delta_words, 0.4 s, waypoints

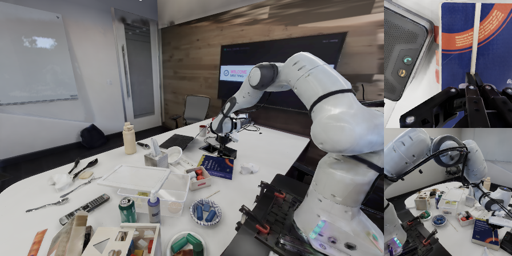R 232 569 993, -1 100 1, -30 0 -95, 4. Camera 654, 1 34 94, 100 -3 0

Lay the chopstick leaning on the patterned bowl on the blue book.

R down 19 away 5 cw 1 tipright 1 close 4
